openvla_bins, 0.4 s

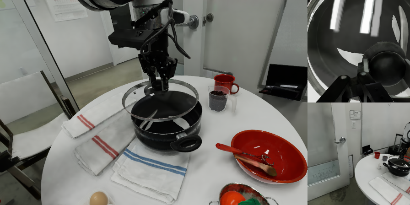R 17 -54 474, 10 83 55, -70 -33 63, 46. Camera 418, -12 -82 -55

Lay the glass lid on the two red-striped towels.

128 127 128 128 128 128 16
